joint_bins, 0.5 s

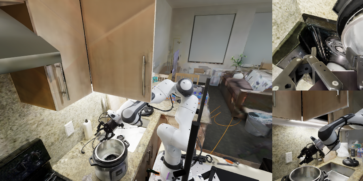R joints 68 -41 -61 -159 18 177 -104, 497 140 416, 52 59 -61, -84 22 -50, 56. Camera -11 709 1081, 34 -86 -39, -93 -37 0

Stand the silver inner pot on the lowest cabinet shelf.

150 126 102 125 127 144 117 167
